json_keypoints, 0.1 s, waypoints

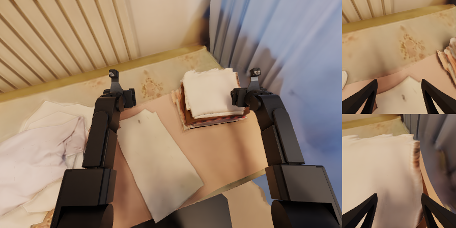R 618 -262 202, 77 6 -64, 7 -100 -1, 65. L 616 220 205, 78 -2 -63, 0 -100 3, 65. Base. Camera 218 26 710, 51 0 -86, -1 -100 -1
{"right": {"points": [525.6, -269.6, 278.5, 614.6, -220.0, 202.2, 620.5, -304.9, 201.4]}, "left": {"points": [523.2, 221.8, 280.7, 616.4, 177.0, 206.3, 616.2, 262.2, 203.6]}, "base": [0.0, 0.0, 0.000]}

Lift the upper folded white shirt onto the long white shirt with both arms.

{"right": {"points": [532.9, -278.2, 283.9, 619.3, -229.6, 206.4, 625.1, -305.1, 202.4]}, "left": {"points": [529.5, 196.6, 287.6, 621.0, 153.0, 212.9, 620.8, 228.7, 207.1]}, "base": [-0.1, 0.0, 0.001]}
